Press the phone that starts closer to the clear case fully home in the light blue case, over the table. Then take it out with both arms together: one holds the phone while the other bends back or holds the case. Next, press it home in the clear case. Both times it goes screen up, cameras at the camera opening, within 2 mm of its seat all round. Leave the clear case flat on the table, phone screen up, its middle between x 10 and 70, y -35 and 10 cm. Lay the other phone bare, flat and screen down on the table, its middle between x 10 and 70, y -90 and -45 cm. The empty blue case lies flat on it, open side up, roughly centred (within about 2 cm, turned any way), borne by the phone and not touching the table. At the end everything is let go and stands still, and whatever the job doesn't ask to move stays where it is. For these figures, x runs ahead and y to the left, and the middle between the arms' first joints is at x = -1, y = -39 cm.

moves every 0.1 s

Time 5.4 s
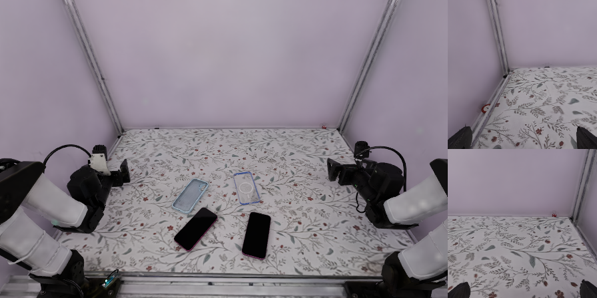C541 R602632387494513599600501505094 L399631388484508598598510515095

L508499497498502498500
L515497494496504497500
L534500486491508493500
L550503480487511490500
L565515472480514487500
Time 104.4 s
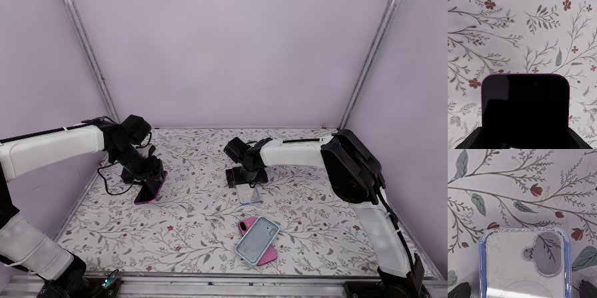C541 R517662387495591542599498514094 L440637367522596519598478498071

hold
hold
hold
R500501499500500500460
R500502499500500500460
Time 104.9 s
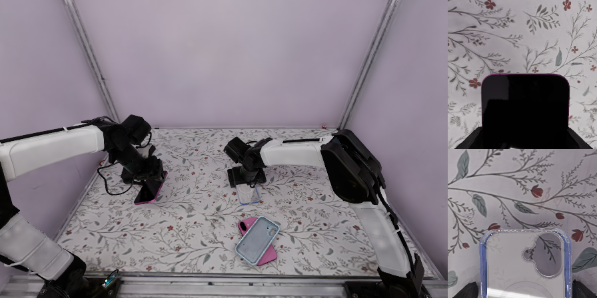C541 R517662387495591542599498515077 L440637367522596519598478498071

R500502499500500500460
R500501499500500500460
R500501499499500500460
R500501499499500500460
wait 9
R500496499
R500492499
R500479499
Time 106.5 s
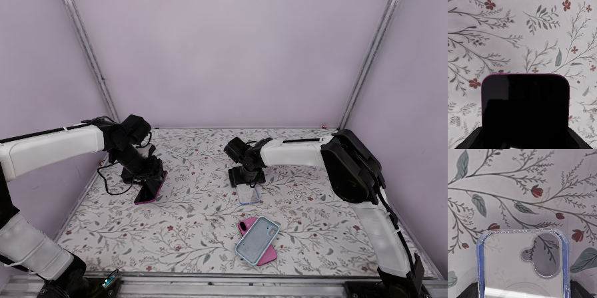C541 R517662387495591541599498515075 L440637367522596519598478498071

R499468498
R491460491501499501490
R482454485502498502490
R468460467503496502490
R453461452503494503490
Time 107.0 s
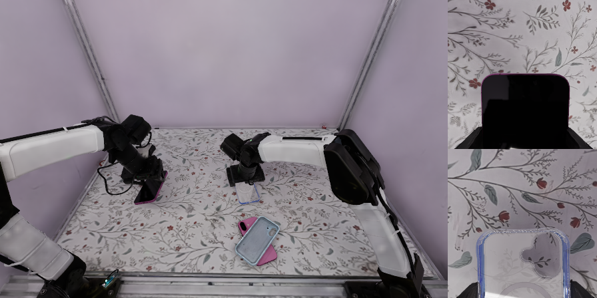C541 R514658382497593538598496518075 L440637367522596519598478498071

R441466439504493504490
R437469434505493504490
R439472437505495504490
R442478440505496503490
R449490445504497501490
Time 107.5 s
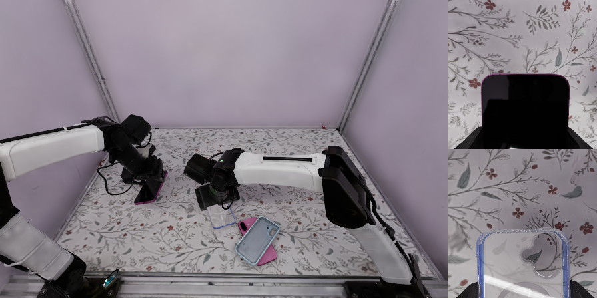C541 R488651355487592538595500533075 L440637367522596519598478498071

R456500449503498499490
R470511462503500499490
R479516474503501500490
R491517489504503500490
R495515500504504502490
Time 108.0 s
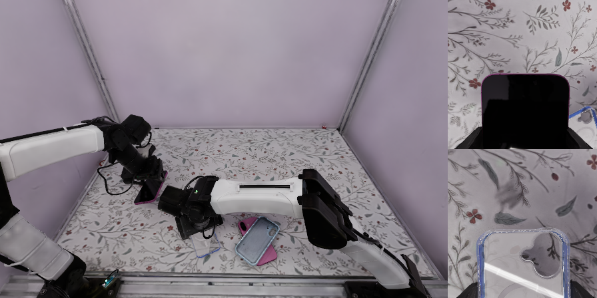C541 R478660340488593536593497538075 L440637367522596519598478498071

R496509505505504503490
R497505505505503503490
R496499505505502503490
R496499505504502503490
R496499505503502503490
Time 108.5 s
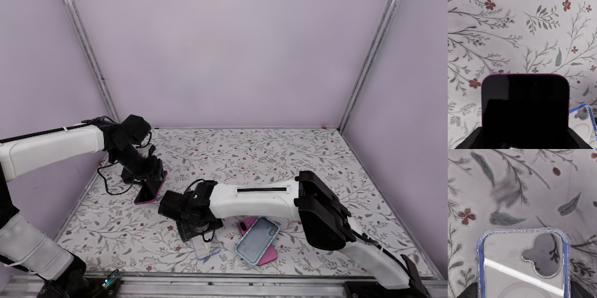C541 R478662340489592537593496537075 L440637367522596519598478498071

R496499505503502503490
R496499505503502503490
R496499505503502503490
R496499505503502503490
R496499505503502503490
R496499505502502503490
R496498505502501503490
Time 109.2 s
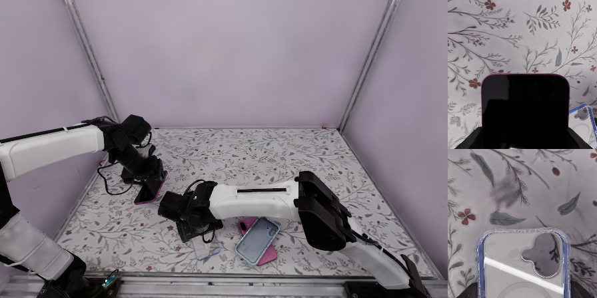C541 R478662340489592538593496536075 L440637367522596519598478498071

R496498505502501503490
R496499505502501503490
R496498505502501503490
R496498505502501503520
R496497505502501503520
R496485505502501503519
R499470505
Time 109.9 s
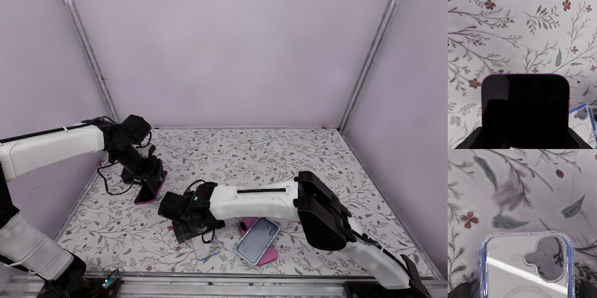C541 R477663340487591539593498536093 L440637367522596519598478498071

R500461504
R500454503
R510447502 L507502494499498501490
R521443501 L513504488497496502490
R543443500 L528510472495492506490
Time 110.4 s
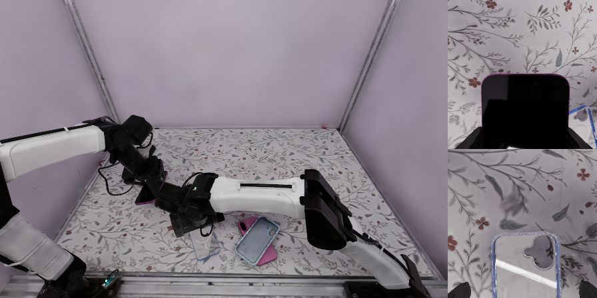C541 R478654341488592538594497535093 L442637366520596520598479500071

R557436501 L541515458493489509490
R576439501 L551520445493484513490
R580445502502499505500 L552523439495479515490
R583460502502498506500 L550523440501475516490
R582471502502498506500 L549521442507473515490
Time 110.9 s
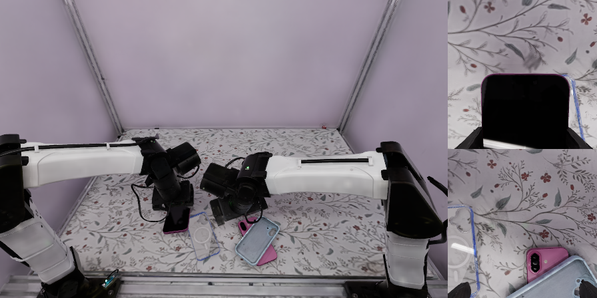C541 R510641341493592538595494532093 L466645343505599515599494509071

R576482501502497505500 L544519448513473512490
R570487501502496505500 L539516453516474510490
R550493500502495505500 L525512467516478508490
R535497500502495505500 L513507478515481506490
R513496499502495505500 L499501493511486505490
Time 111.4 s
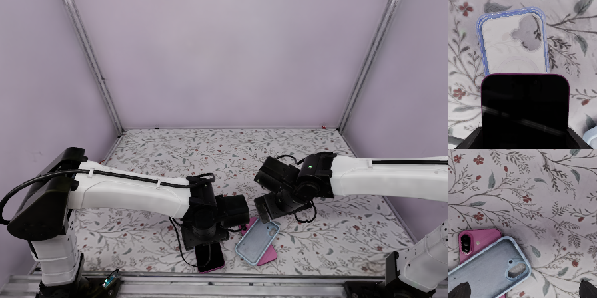C541 R537641341492592539595496531093 L485652325494596526596499527071

R502494499501495504500 L489497502508490505490
R496491500501496504500 L486496505506494505490
R495489500501497503500 L487497504505497505490
R497490499501497503500 L487498503504498505490
R498490499501497503500 L488498502504499505490
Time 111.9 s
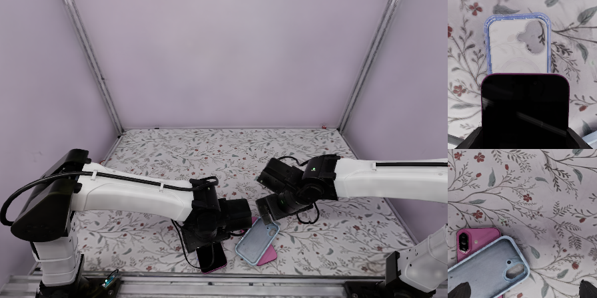C541 R537641341489591539594497533093 L484652325491595530594498533071

R498490499501498503500 L489498502503499505490
R498492499 L491499501502500504490
R499496500 L494500500
L496500500
L498501499
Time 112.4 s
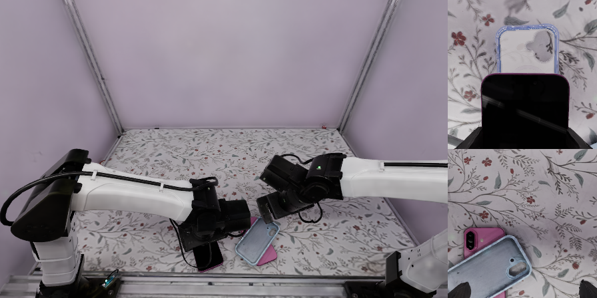C541 R536639341486591540594499535093 L482651326487594532594501534071

hold
hold
hold
hold
hold
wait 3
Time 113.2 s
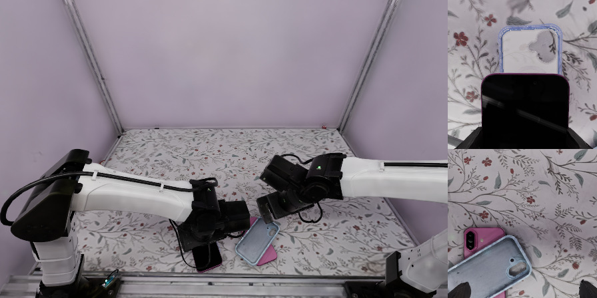C541 R536639341486591540594499535093 L481652326487594532594502534071

L502499499
L499501510500499499490
L496504521
L494508530500498499490
L494509533
L496508529500499499490
L499507523
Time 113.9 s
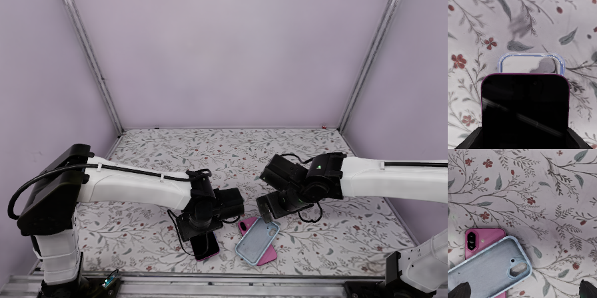C541 R536639341486591540594499535093 L479654335486594531593501538071

L500508518500501500490
L500510513
L500513510
L500516507
L500516506
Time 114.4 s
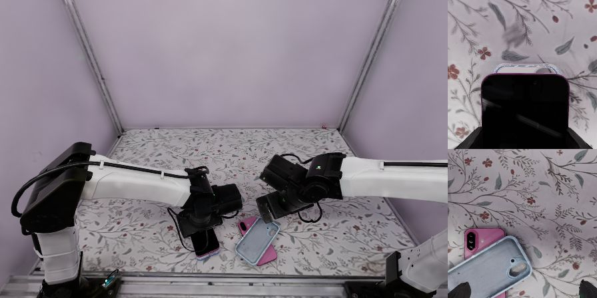C541 R536639341486591540594499535093 L478655337487594532593500537071

L500516506
L500515506
L500512506
L500510506
L500508505
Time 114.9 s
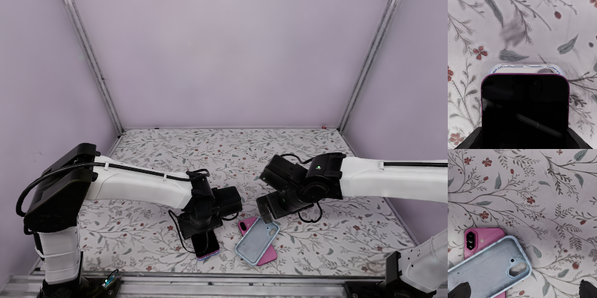C541 R536639341486591540594499535093 L479658338487594532593500537071

L500508505
L499508505
L499508505
L499507504
L499504503
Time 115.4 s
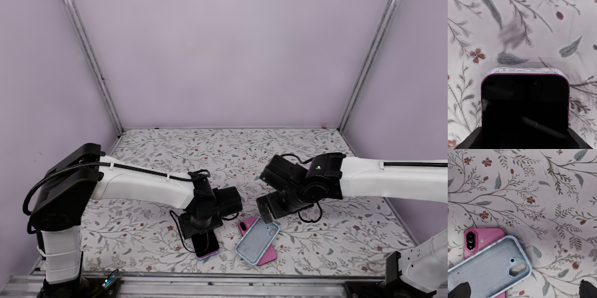C541 R536639341486591540594499535093 L478660339486594531593501537071

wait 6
L499499501
hold
hold
hold
hold
hold
L500499500501500500514
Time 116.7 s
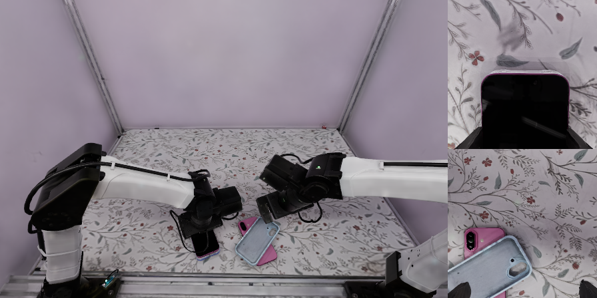C541 R536639341486591540594499535093 L478660339486594531593501537071

L500499500500500500514
L500499500500500500513
hold
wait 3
L500494499
L500489499
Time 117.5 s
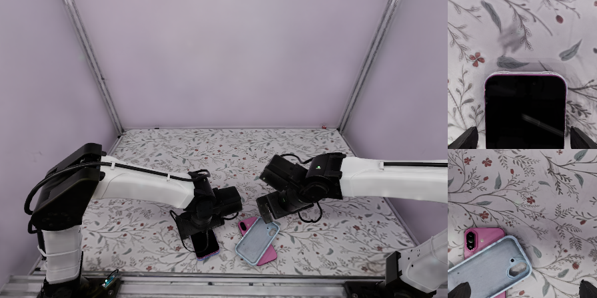C541 R536639341486591540594499535093 L478660339486594532593502537084

L500489499
L502489500
L504489501
L506489501501500497500
L506489501501500497500
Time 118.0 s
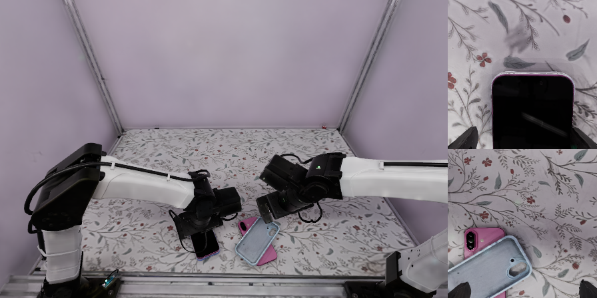C541 R536639341486591540594499535093 L477660339484594531593504537084

L506489501501500497500
L506490501501500497500
L504493501
L502497500
hold
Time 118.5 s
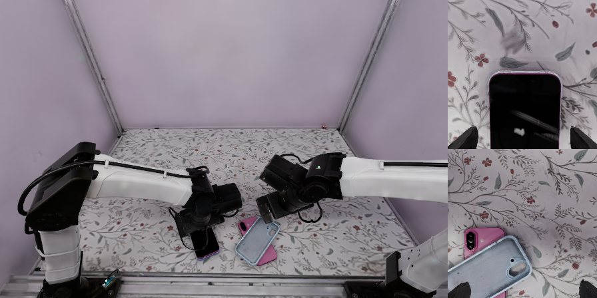C541 R536639341486591540594499535093 L478657339486594532593501537084

L500502499
hold
L500502499
L500502500
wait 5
L505504489500500500460
L509506478500500500460
L508507480500500500461
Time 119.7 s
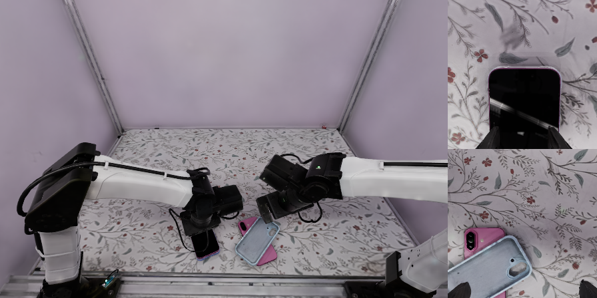C541 R536639341486591540594499535093 L479657337487594533593500536043

L505509485499499501485
L500513494499498501491
L497516499499497502500
L497520500499498502500
L496525499499498502500
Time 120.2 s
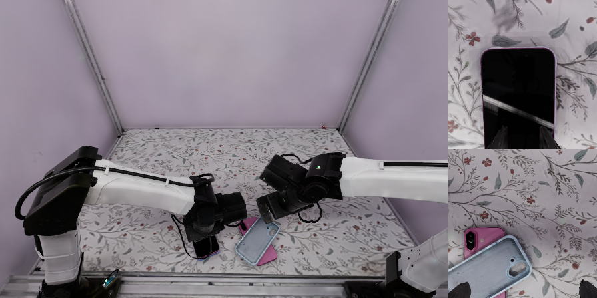C541 R536639341486591540594499535093 L482658334489594533594498535031

L495527499499498503500
L494527499498498503500
L495522499499498503500
L494520498499498503500
L493520498498498503500
L493520498498498503500
L493519498498498503500
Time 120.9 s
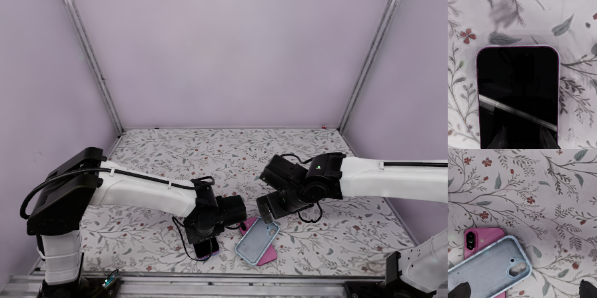C541 R536639341486591540594499535093 L482660334489594533593498535031

L493519498498498503500
L493519498498498503500
L494516498498499503500
L494514498498499503500
L494514498498499503500
L494507498498499503500
L494501498498499503500
L494495498498499503500
L494489498498499503500
L495490498498499503500
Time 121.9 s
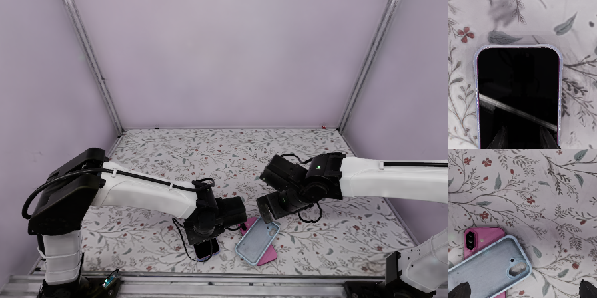C541 R536639341486591540594499535093 L481661334489594534593498536031

L495490498498499503500
L496490498498499502500
L497490499
L498490499
L498490499
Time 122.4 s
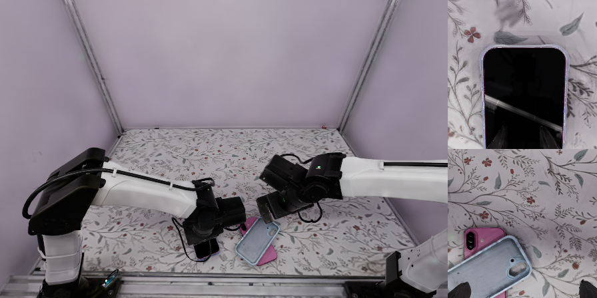C541 R536639341486591540594499535093 L480661334487594532593501537031

L499491499
L502492500
L502494500
L502496500
L502497501
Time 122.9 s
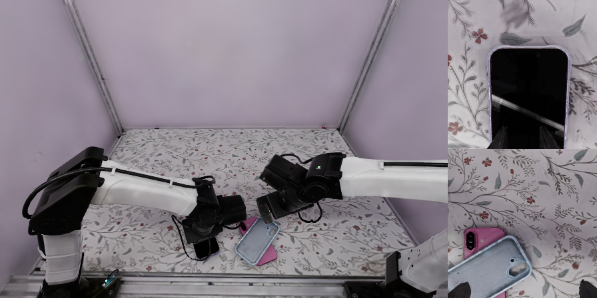C541 R536639341486591540594499535093 L480659334485594531593502537031

L502497501
L502497501
L502497501
L502497501
L502497501
L502497501
L502497501
L502497501
L502498501
L502498501
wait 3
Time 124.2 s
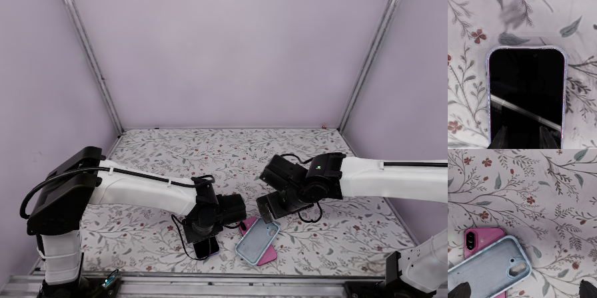C541 R536639341486591540594499535093 L480659334486594531593501537031

L500490500500500500540
L500480500500501500540
L500466493500500501540
L497457485500500502526
L494455478499500504520
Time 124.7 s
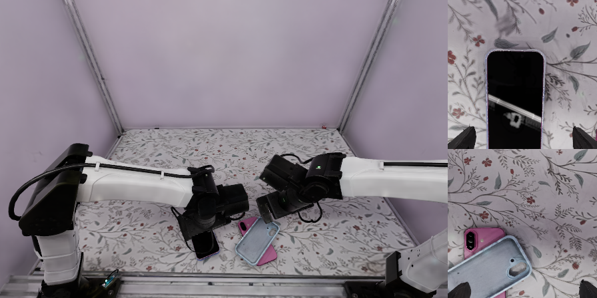C541 R536639341486591540594499535093 L483648334490594533592496538091

L490457473499500505507
L488473477498500507500
L486488484498500507500
L486500491498500507500
L488504493499500506500
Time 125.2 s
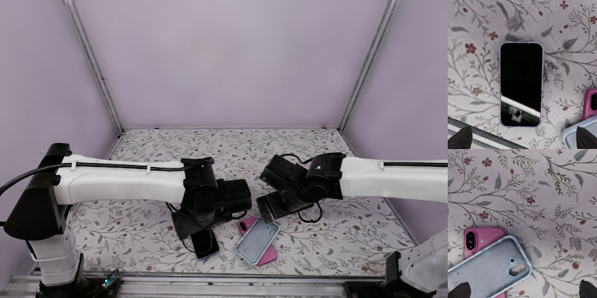C541 R536639341486591540594499535093 L483639329490594533593497538094

L491504494499500505500
L492504494499500505500
L493504494499500504500
L495504496499501503500
L497504497
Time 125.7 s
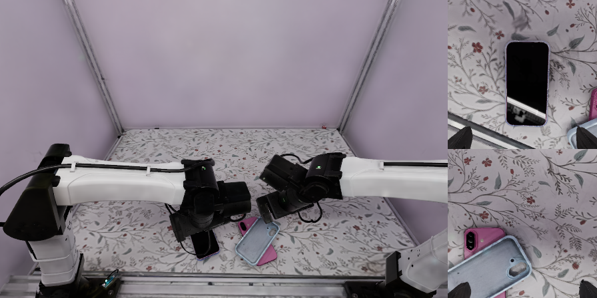C541 R536639341486591540594499535093 L481639328487594532592500538094

L497504499
L498504499
L499503499
hold
hold
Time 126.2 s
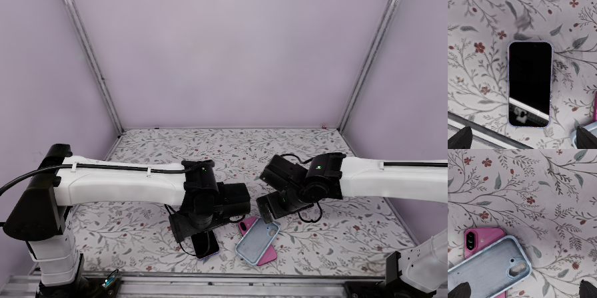C541 R536639341486591540594499535093 L481639328486594532592501538094

hold
hold
hold
hold
hold
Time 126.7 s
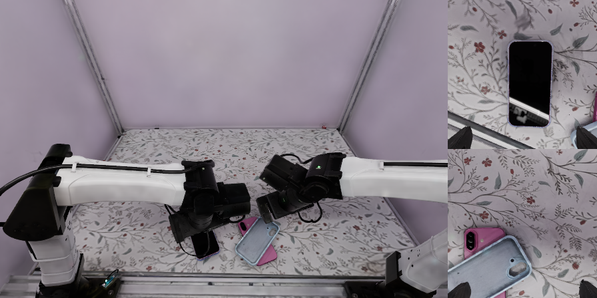C541 R536639341486591540594499535093 L481639328486594532592501538094

hold
hold
hold
hold
hold
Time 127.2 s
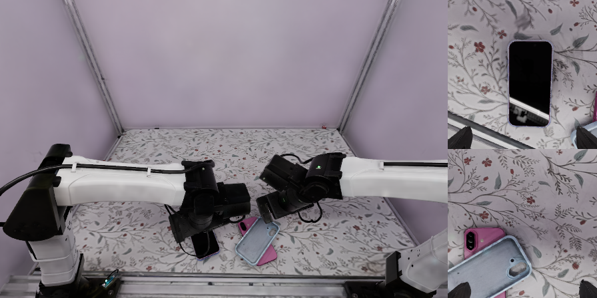C541 R536639341486591540594499535093 L481639328486594532593501538094

done
